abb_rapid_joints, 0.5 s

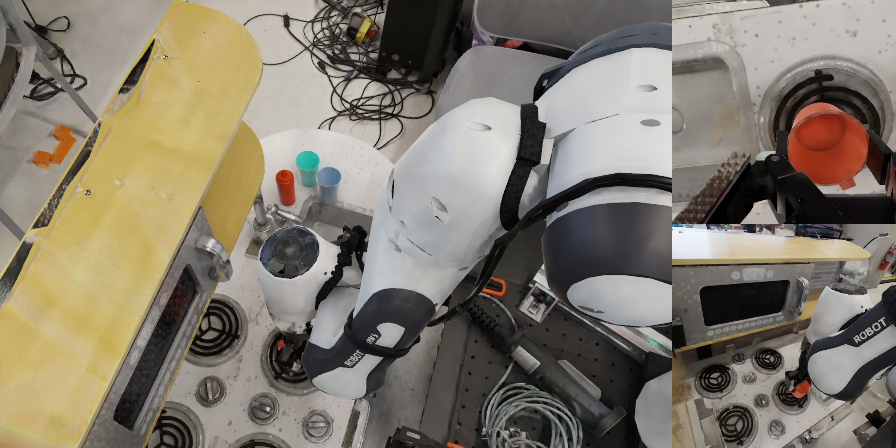R joints 5 45 -1 -120 -2 165 10, 546 35 140, -2 -1 -100, 6 100 -1, 58. Camera 397 305 1090, 16 -46 -88, -94 -34 0
MoveAbsJ [4.7,45.2,-1.2,-119.7,-2.2,164.8,10.0], vmax, fine, tool0;
g_MoveTo 57.6;

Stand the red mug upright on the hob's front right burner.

MoveAbsJ [5.4,48.9,-1.2,-116.8,-1.8,166.7,11.1], vmax, fine, tool0;
g_MoveTo 17.3;
